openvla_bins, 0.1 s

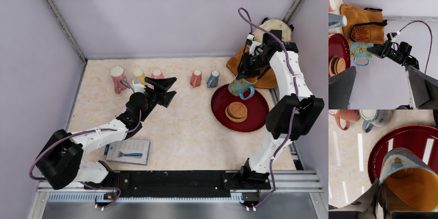R 348 -155 829, -27 3 96, 96 10 26, 6. L 33 -97 732, 54 -74 41, -3 -50 -87, 86. Camera 855, -4 -49 -87

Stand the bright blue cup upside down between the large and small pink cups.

119 128 124 127 116 136 0 128 128 128 128 128 128 255
